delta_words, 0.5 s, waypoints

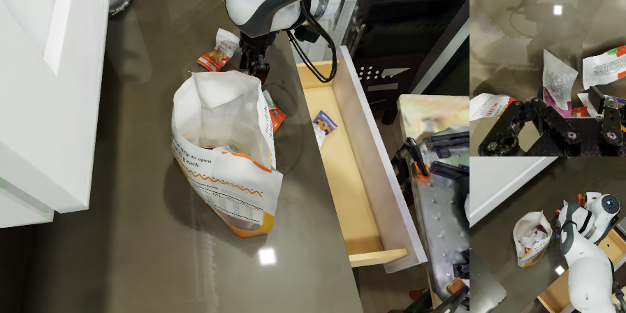R 28 584 504, -16 98 -8, 20 -4 -98, 68. Camera 630, 0 89 45, 100 0 0

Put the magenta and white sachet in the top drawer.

R left 5 down 15 away 10 tipaway 2 ccw 1 close 62
